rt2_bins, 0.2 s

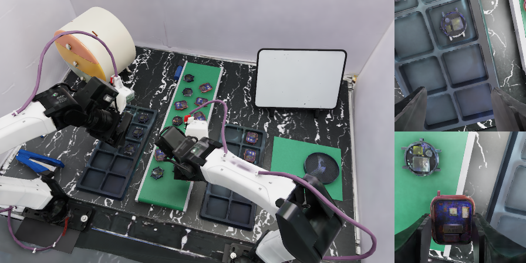R 177 -55 105, 51 13 -85, 20 -98 -4, 35. L 214 183 147, 48 -13 -87, -27 -96 0, 57. Camera -192 -159 888, 54 13 -83, 23 -97 0

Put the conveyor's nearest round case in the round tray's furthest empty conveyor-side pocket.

0 154 85 125 127 127 112 191 120 89 112 130 129 102 94
